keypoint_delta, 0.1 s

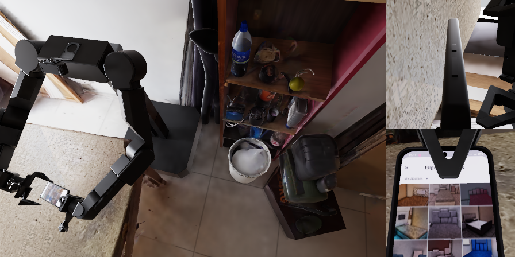R -782 911 110, 84 46 -29, -34 2 -94, 99. L -698 923 82, -91 26 33, -25 -96 8, 11. Camera 1068, -11 91 39, 99 12 0

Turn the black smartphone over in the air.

R496489502498509507497506498 L502500499502512498497491499
